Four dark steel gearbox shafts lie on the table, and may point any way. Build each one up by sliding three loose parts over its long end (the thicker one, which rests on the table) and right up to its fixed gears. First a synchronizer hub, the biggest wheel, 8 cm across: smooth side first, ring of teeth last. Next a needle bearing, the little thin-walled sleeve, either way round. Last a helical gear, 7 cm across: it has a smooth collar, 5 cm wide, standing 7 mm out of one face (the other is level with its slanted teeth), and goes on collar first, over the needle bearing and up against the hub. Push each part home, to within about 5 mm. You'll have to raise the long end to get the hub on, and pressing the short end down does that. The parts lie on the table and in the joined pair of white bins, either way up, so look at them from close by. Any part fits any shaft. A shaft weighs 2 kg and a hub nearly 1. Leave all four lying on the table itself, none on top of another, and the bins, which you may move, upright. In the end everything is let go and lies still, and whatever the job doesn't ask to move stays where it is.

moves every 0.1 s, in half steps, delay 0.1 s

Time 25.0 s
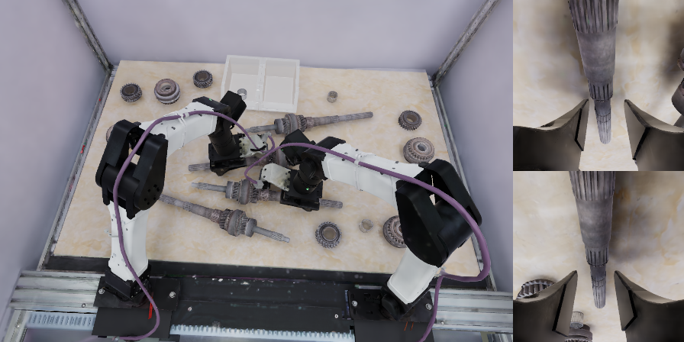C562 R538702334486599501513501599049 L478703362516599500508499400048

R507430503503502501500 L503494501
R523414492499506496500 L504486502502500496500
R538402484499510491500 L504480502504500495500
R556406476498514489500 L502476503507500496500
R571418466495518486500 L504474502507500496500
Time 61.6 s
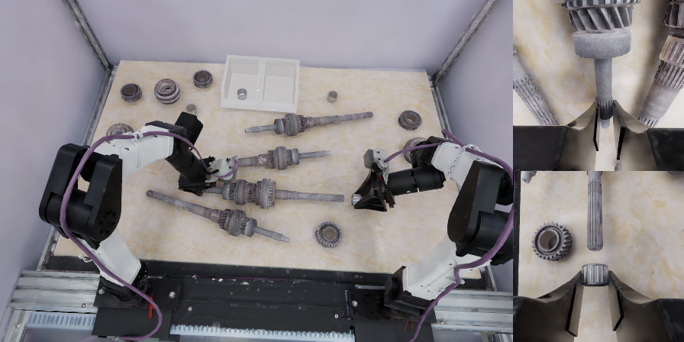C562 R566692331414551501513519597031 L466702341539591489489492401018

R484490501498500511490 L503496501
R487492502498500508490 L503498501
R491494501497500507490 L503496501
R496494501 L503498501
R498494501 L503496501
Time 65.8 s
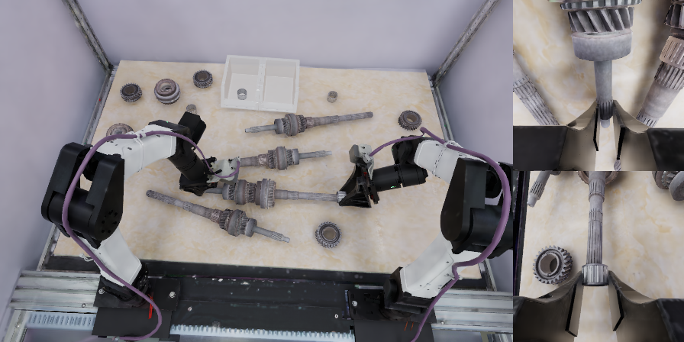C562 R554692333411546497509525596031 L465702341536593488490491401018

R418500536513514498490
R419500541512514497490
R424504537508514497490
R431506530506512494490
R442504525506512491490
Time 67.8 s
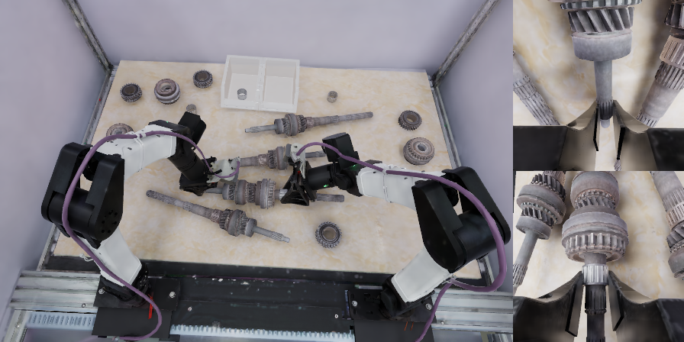C562 R518696337412548501513522597031 L465702341536593488489491401018

R481498511507502503490
R481500508506502501490
R478500507507500500490
R477500506507500500490
R483500507
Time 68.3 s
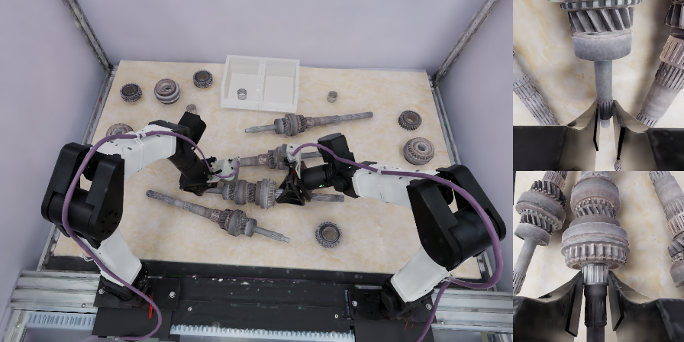C562 R515696337412547501513521597031 L465702341536593488489491401018

R487500506
R489498505
R489498505
R489498505
R489498505
R492498506
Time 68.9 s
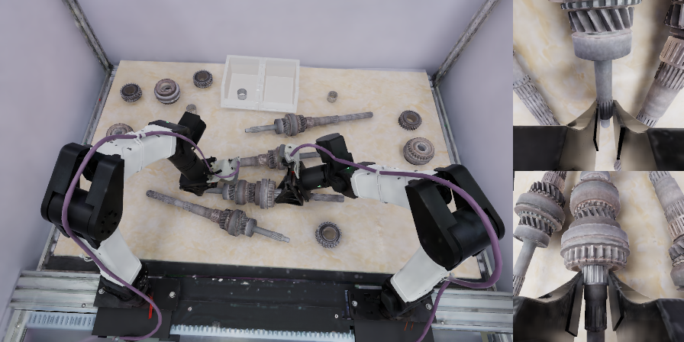C562 R515696337412548501513521597031 L465702341536593488490492401018

R492498506
R492498506
R492498506
R492498506
R492498506
R492498506
R497500502503500501490
R500500500500500500490
R500500500500500500526
R500500500500500500526
R501500502500500500522
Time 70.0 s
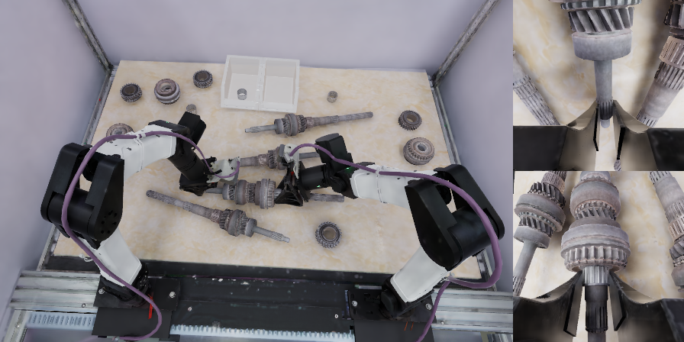C562 R515696336412548501513522597044 L466702341536593488490492401018

R507500507
R506500508
R504498507
R504498507
R504482507499502498500
R504466507496502498500
R505434504492500496500
R506406501492500496500
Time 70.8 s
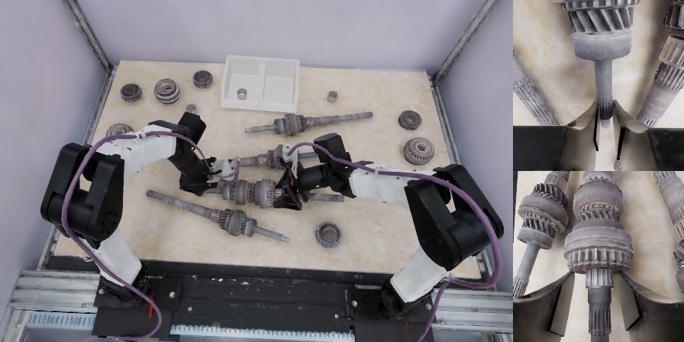C562 R514695336413549499513524596056 L466702341536593488490492401018

R512370492496496498500
R517350479500494500500
R549368457497498499500
R581398438493504497500
R594446432480514492500
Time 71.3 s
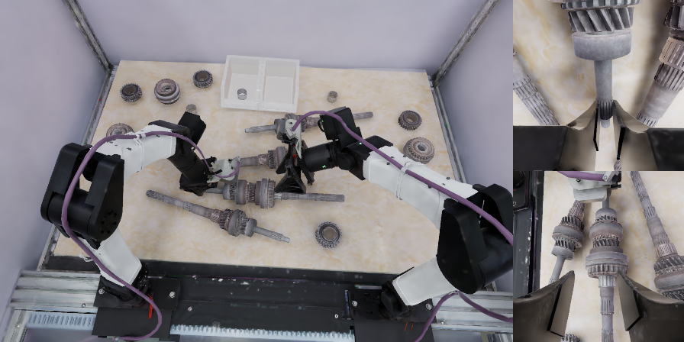C562 R515672337412547499511523597056 L466702341536593488490492401018

R586474437472520490500
R562502441462522487530
R546518447454526485530
R539520454449530486523
R538518460450532483500
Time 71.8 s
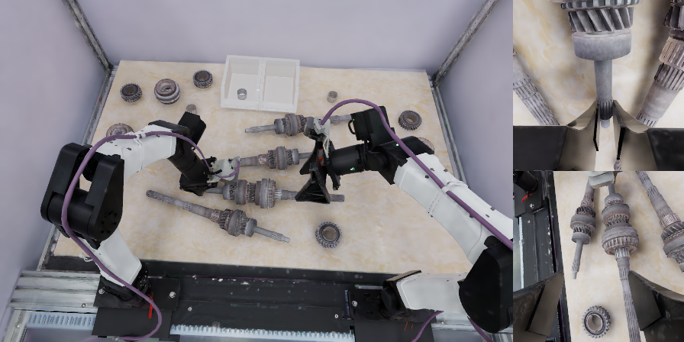C562 R526664330413549503522534591085 L466702341536593488490492401018

R541516465450536483500
R542516466449538482500
R542514466449540482500
R542514466449542482500
R542514466450542480500
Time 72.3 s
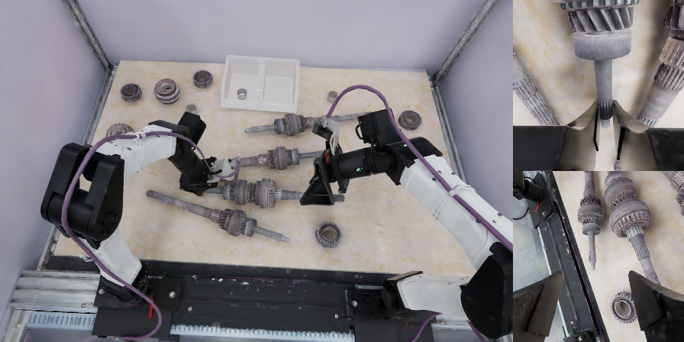C562 R531664326416554504539555574086 L466702341536593488490492401018

R544516465450544480500
R543518464450544480500
R543520464449544482500
R543520464449544482500
R543522464449544482500
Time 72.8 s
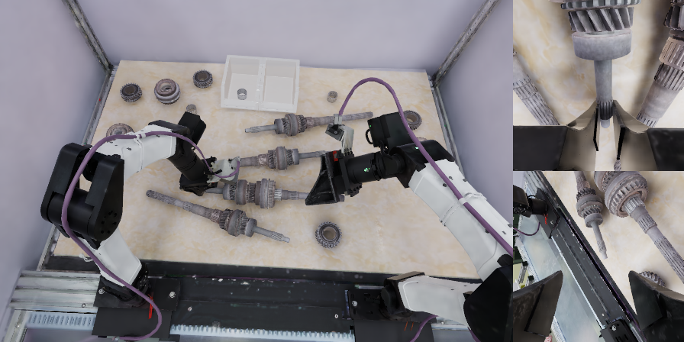C562 R535664323420560508556568548086 L466702341536593488490492401018

R543524464449544482500
R542522462452544482500
R543522464452546482500
R542524462452546482500
R542526462452546482500
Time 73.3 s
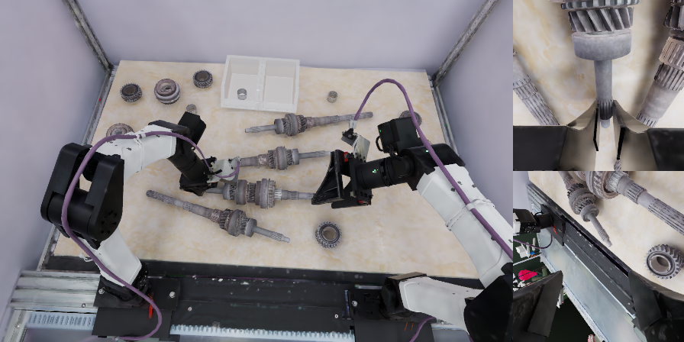C562 R540665319426566510567573515086 L466702341536593488490492401018

R542528462452546482500
R540530463452546482500
R541530465452546482500
R540532466453548484500
R538534467454548483500
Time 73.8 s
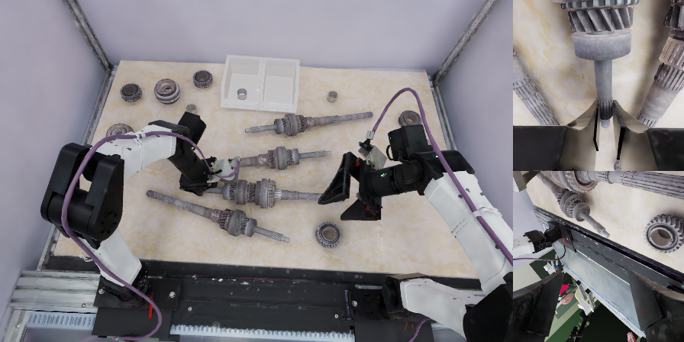C562 R545666316432572512570569481086 L466702341536593488490492401018

R535536466454550483500
R534538468454550483500
R533542473454550483500
R531544474454552483500
R526546478454552483500
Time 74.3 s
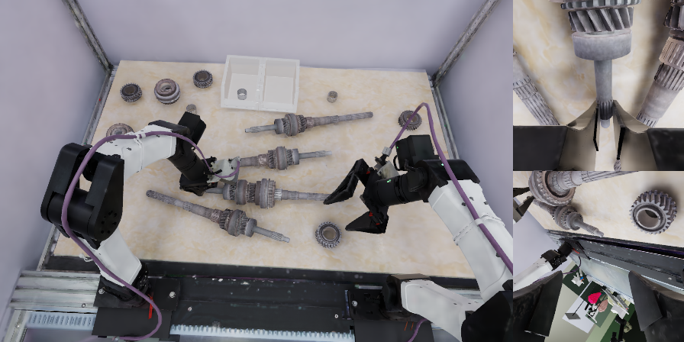C562 R549670314438578512563558449086 L466702341536593488490492401018

R524548479457552483500
R522548483457552483500
R520548487459554482500
R520548491462554483500
R519550492463554481500
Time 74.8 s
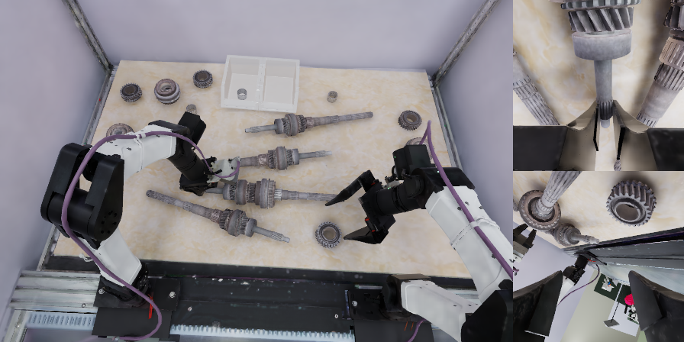C562 R550676313445583509547540421086 L466702341536593488490492401018

R517550493463554481500
R517550493465554480500
R516548492465554480500
R516550492465554480500
R514548500470552481500
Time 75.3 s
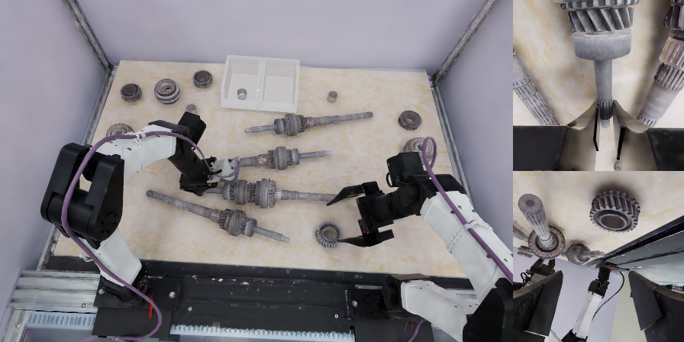C562 R550683313452588507520519404086 L466702341536593488490492401018

R514548510476552482500
R516548502482540483500
R516550492483528485500
R517548482483518485500
R515544480485512486500
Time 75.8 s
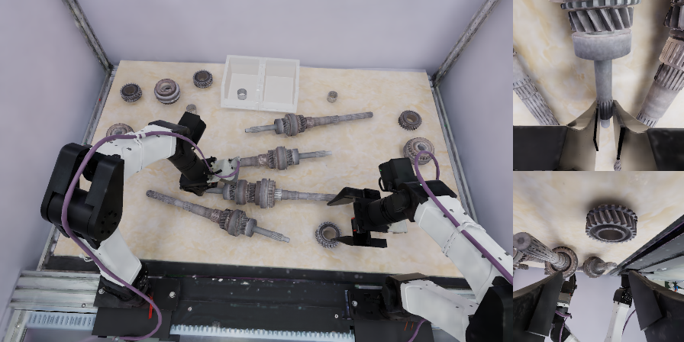C562 R550688315456590508502509400086 L466702341536593488490492401018

R514540478485508486500
R516540477487508487500
R516540474487506487500
R515540473487506487500
R516534474488504486500
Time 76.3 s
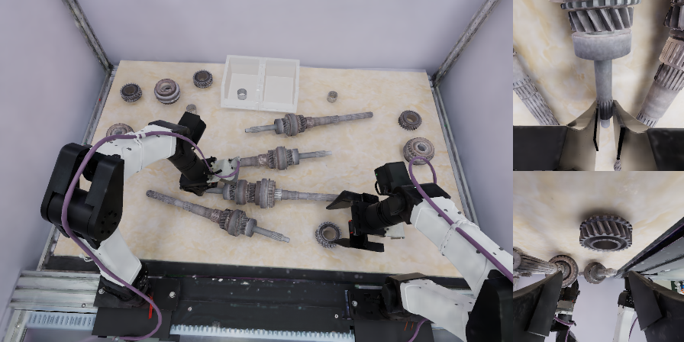C562 R550691314457590505498505400086 L466702341536593488490492401018

R516528477491504487500
R518524480491502487500
R518522480491502487500
R517522479491502487500
R517522482492502488500
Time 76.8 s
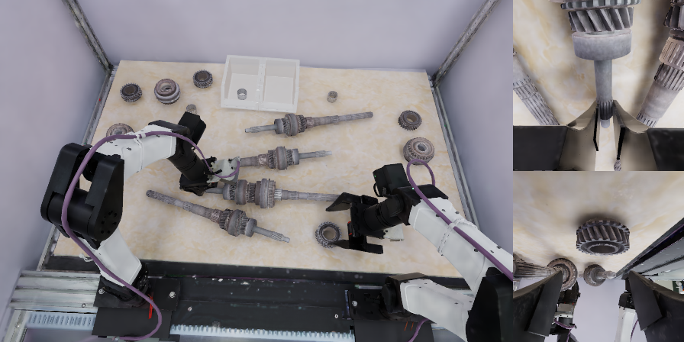C562 R550693313458591504497503400086 L466702341536593488490492401018

R514518481493502490500
R512514485494500492500
R506506491497500495500
R503502493
R500500493
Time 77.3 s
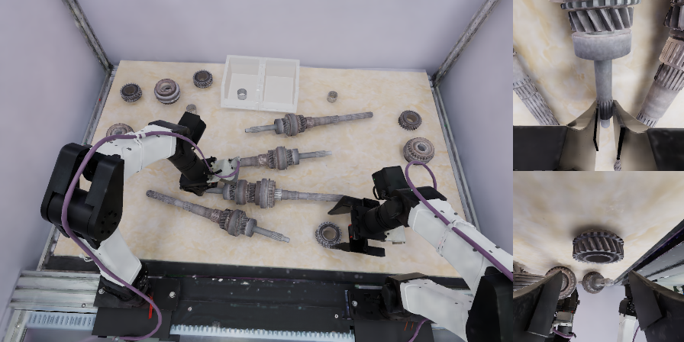C562 R552695312462592503497502400086 L466702341536593488490492401018

R499498496
R499498496
hold
hold
hold
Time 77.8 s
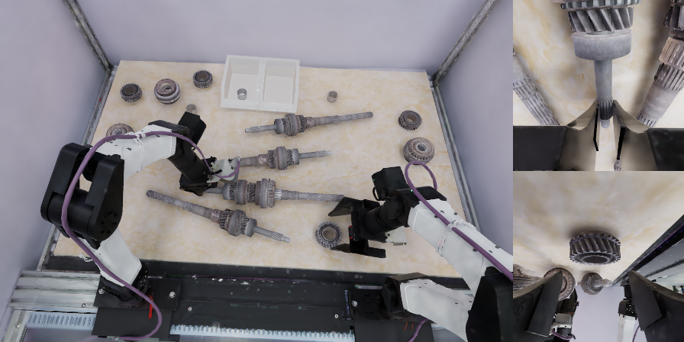C562 R552695311463593502497500400086 L466702341536593488490492401018

hold
R498506501
R498514501
R498522501
R498524504
R496526508
R495526511503500501500
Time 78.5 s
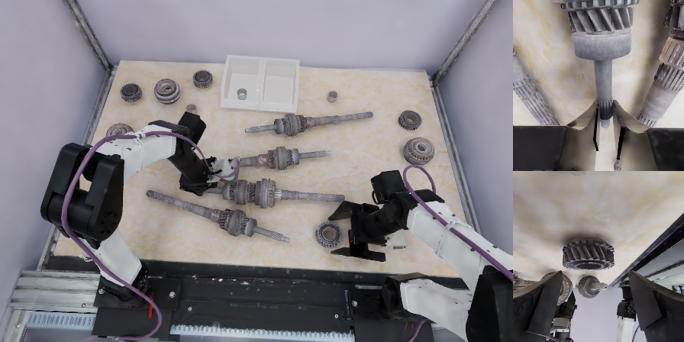C562 R552698309463593500497498400086 L466702341536593488490492401018

R495518513
R496516515
R496516515
R496518512
R495520513
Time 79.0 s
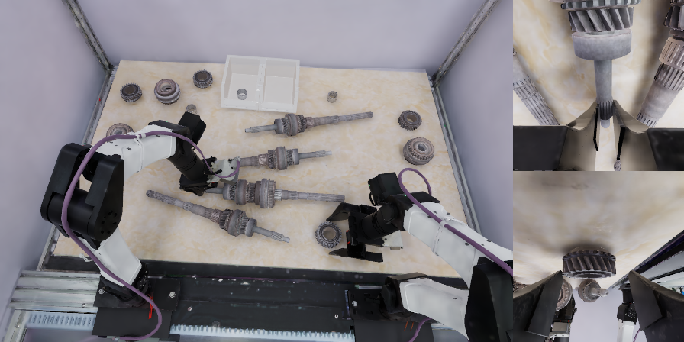C562 R551701309463593499497498400086 L466702341536593488490492401018

R494520516
R495518518507502500500
R497512517507502500500
R497508514507502500500
R497504514
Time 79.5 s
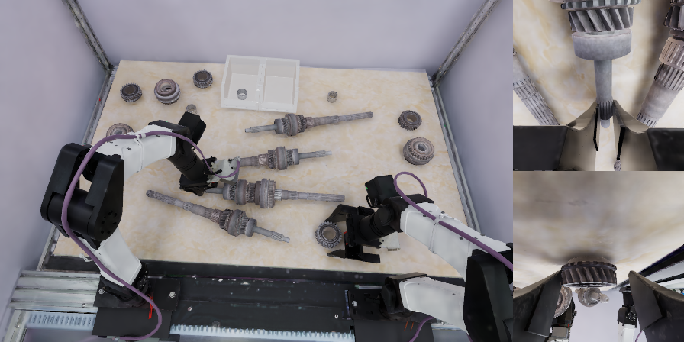C562 R551704309463593500497498400086 L466702341536593488490492401018

R497502514
R498502511
R498502511
R500502510
R500502507
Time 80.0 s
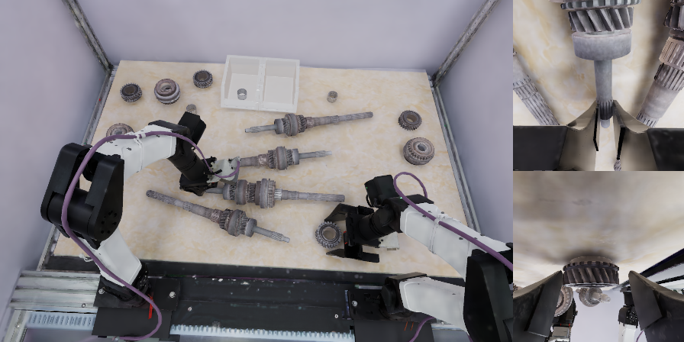C562 R551704310463593501497500400086 L466702341536593488490492401018

hold
hold
hold
hold
hold
R501500497497500499464
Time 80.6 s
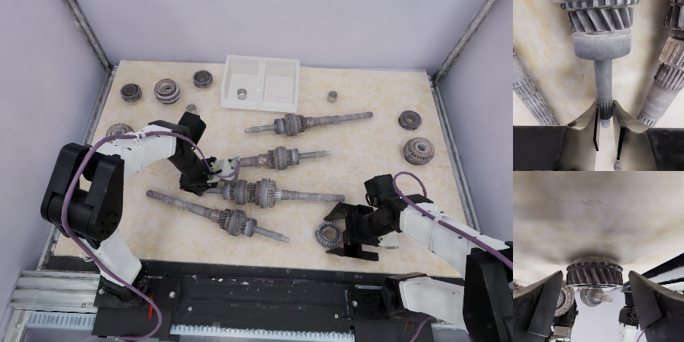C562 R551704311463593502496501400086 L466702341536593488490492401018

R499500498497500499464
R500500500498500501473
R500500500500500500484
R500500500500500500484
R500500500500500500484
R499480498500498500490
R501460497
R500452500510486500490
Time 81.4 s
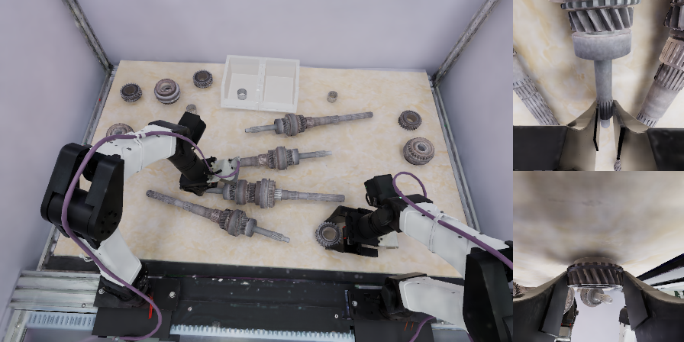C562 R551704311463593502496501400067 L466702341536593488490492401018

R498444504521474503490
R493444512533462509490
R494446516539454512490
R492450517542452512490
R492448520546450515490
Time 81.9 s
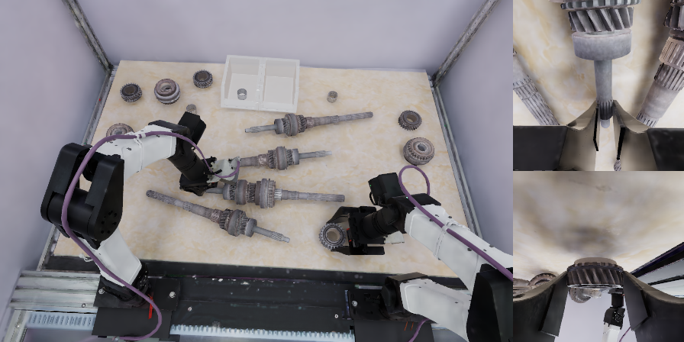C562 R553700309465593505513510401067 L466702341536593488490492401018

R490446524548448518490
R489444527551448518490
R490446528551448518490
R489446529554446519490
R489444534557446520490
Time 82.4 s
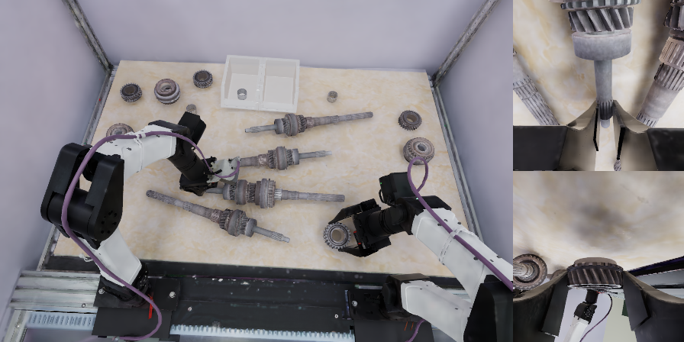C562 R554698309460591511534526410067 L466702341536593488490492401018

R490444538558446521490
R492444542560446520490
R493444543561446519490
R494444545561446519490
R493446543561446519490
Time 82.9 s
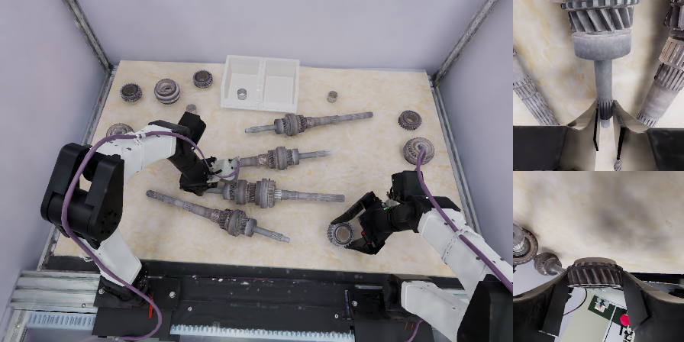C562 R556695311452586518553545428067 L466702341536593488490492401018

R495448542561446519490
R495448542562446521490
R496448544562446521490
R496448544562446521490
R498450543562446521490
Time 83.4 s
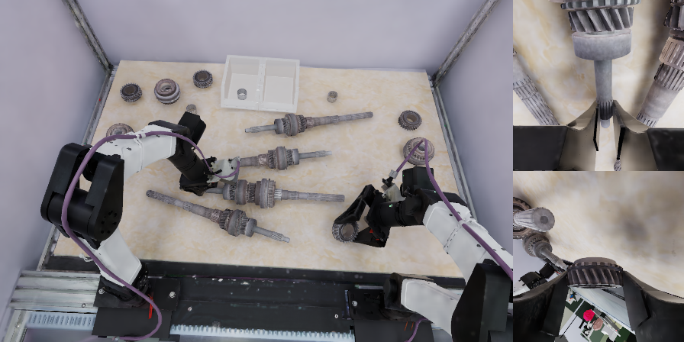C562 R559694313442579521566560455067 L466702341536593488490492401018

R496450541562446521490
R499450537562446521490
R496450534560448520490
R497452531558448521490
R497452528556450522490
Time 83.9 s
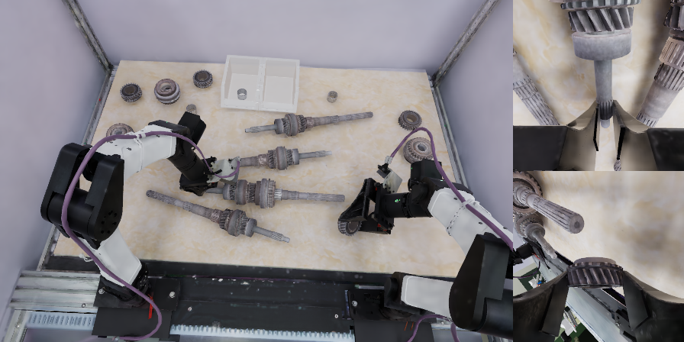C562 R562692318433571522571570491067 L466702341536593488490492401018

R496454527555450523490
R498452526555450523490
R495452525553452525490
R494452523553452525490
R495452521551454526490
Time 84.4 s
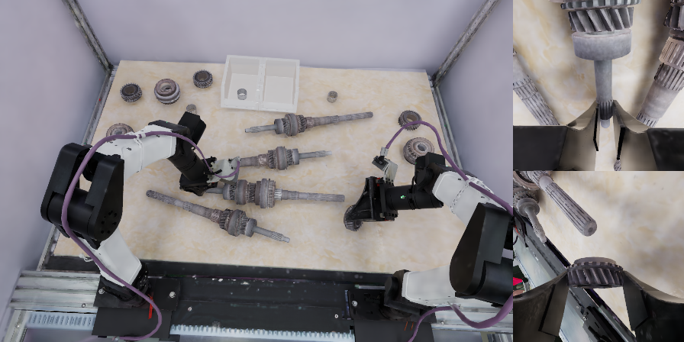C562 R565692321425564516566570526067 L466702341536593488490492401018

R495452521550454527490
R495452521550456527490
R495452521548458528490
R495452521548458528490
R495452521546460529490
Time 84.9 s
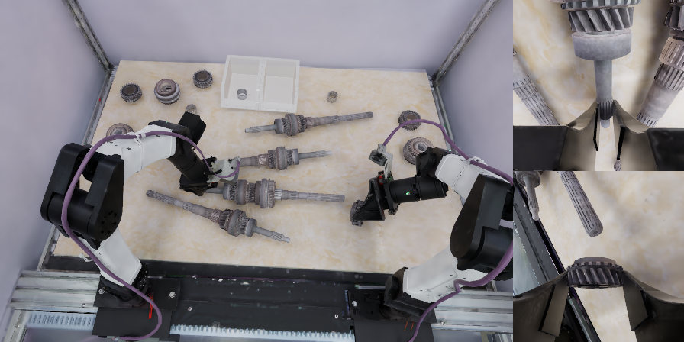C562 R568692324419558507550564559067 L466702341536593488490492401018

R495454521545462527490
R492454520543462529490
R491456526541470525490
R490460531536476524490
R490462531532484522490
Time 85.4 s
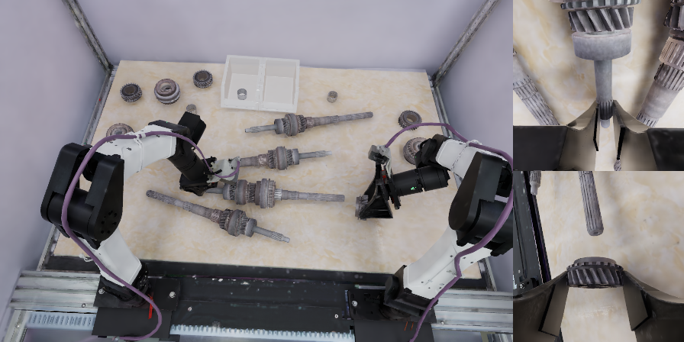C562 R570693328415553497528550582067 L466702341536593488490492401018

R487460523521492520490
R477462513513496520490
R470462506506498520490
R466464504503498519490
R463466503502498521490
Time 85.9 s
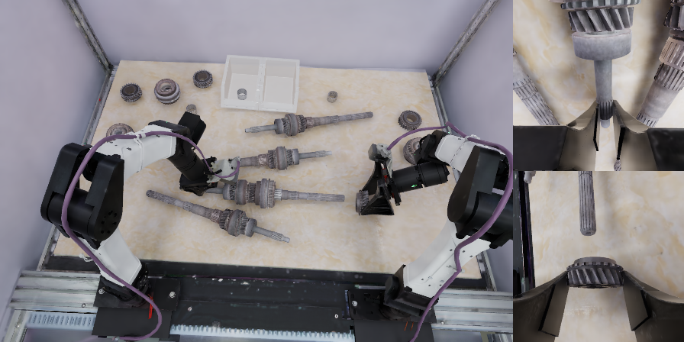C562 R571694331415552495519540590067 L466702341536593488490492401018

R459468504502496521490
R462466504502498521490
R468464507501502519490
R474460508501506519490
R477458508501508519490
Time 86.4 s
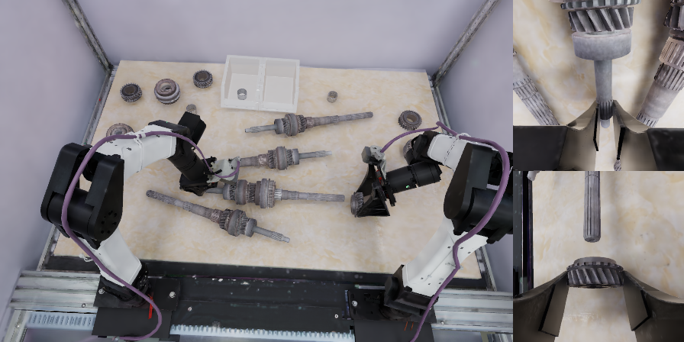C562 R569695330415551490513540591067 L466702341536593488490492401018

R478458510501508519490
R478458510501508519490
R478460507500506517490
R482466505498506516490
R486474500498504511490
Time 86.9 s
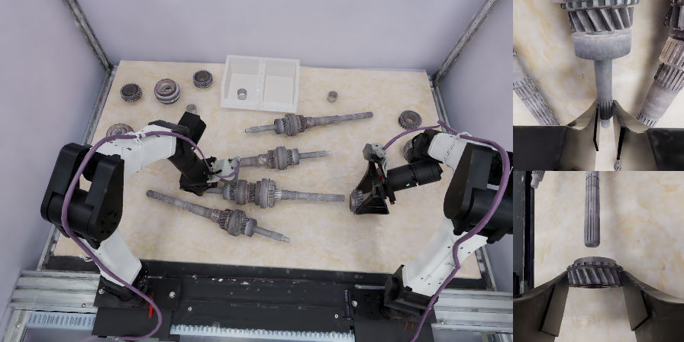C562 R567693331413548492513539591067 L466702341536593488490492401018

R489482498498504508490
R494490499
R498496501
hold
hold
